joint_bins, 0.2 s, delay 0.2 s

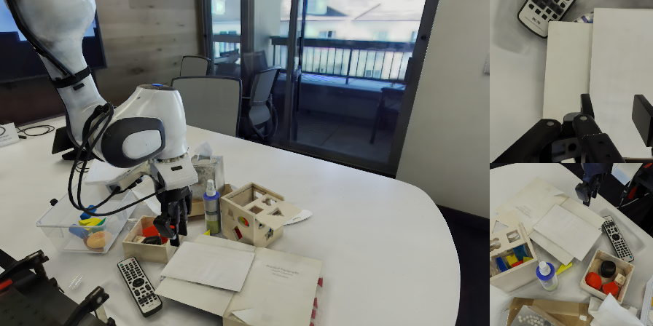R joints -18 16 1 -150 -5 166 62, 414 -121 178, 0 0 -100, 97 25 0, 36. Camera -1 -543 642, 78 45 -44, 50 -87 -1

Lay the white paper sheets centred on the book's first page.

125 152 127 141 127 139 126 103
